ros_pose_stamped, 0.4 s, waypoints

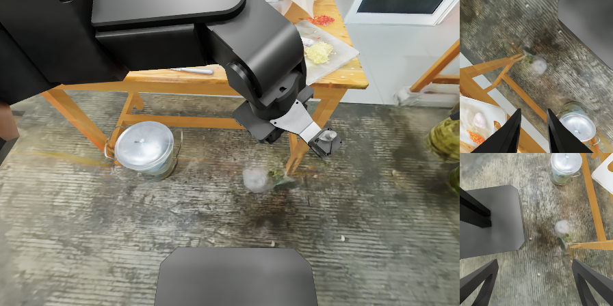R 383 -318 192, 9 57 -82, 99 -15 0, 83. L 434 -58 131, 13 -29 -95, -61 73 -31, 28. Base. Camera 218 25 429, 50 0 -87, 1 -100 0
right_pose: {position: {x: 0.3833, y: -0.3175, z: 0.1918}, orientation: {x: -0.723, y: -0.621, z: -0.229, w: 0.196}}
right_gripper: {position: 0.0829}
left_pose: {position: {x: 0.4343, y: -0.0576, z: 0.1315}, orientation: {x: -0.329, y: 0.931, z: -0.160, w: 0.013}}
left_gripper: {position: 0.0284}
base: {forward: 0.0000, left: 0.0000, turn_left: 0.000}

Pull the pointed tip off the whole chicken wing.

right_pose: {position: {x: 0.3832, y: -0.3175, z: 0.1917}, orientation: {x: -0.723, y: -0.621, z: -0.229, w: 0.196}}
right_gripper: {position: 0.0824}
left_pose: {position: {x: 0.4343, y: -0.0576, z: 0.1316}, orientation: {x: -0.329, y: 0.931, z: -0.160, w: 0.014}}
left_gripper: {position: 0.0287}
base: {forward: 0.0193, left: 0.0032, turn_left: 0.003}
